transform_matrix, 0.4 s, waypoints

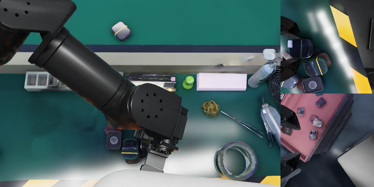R 155 -396 -91, 6 -15 -99, 60 80 -8, 54. L 273 63 23, -1 12 -99, -4 99 12, 43. Camera 141 47 864, 28 10 -95, 34 -94 0
right matrix: -0.797 0.601 0.060 0.155 0.588 0.795 -0.146 -0.396 -0.135 -0.081 -0.988 -0.091; gripper: 0.054
left matrix: -0.999 -0.044 -0.007 0.273 -0.045 0.991 0.124 0.063 0.002 0.124 -0.992 0.023; gripper: 0.043

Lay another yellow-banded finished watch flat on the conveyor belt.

right matrix: -0.895 0.443 0.044 0.188 0.440 0.895 -0.069 -0.317 -0.070 -0.042 -0.997 0.002; gripper: 0.055
left matrix: -0.999 -0.047 -0.006 0.273 -0.048 0.991 0.123 0.064 0.000 0.123 -0.992 0.064; gripper: 0.030
